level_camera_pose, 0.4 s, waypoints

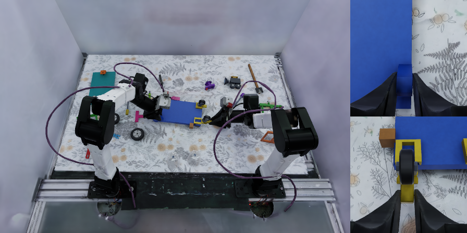R 162 884 491, -95 27 15, 16 1 99, 13. L -77 883 514, 71 70 -9, -14 1 -99, 14. Camera 937, -1 86 50, 100 1 0
R540721373405527515516501599013 L481721378571570491486501401014

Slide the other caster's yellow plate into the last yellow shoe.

R539721373405526516516499599000 L481721378570571490485501401000
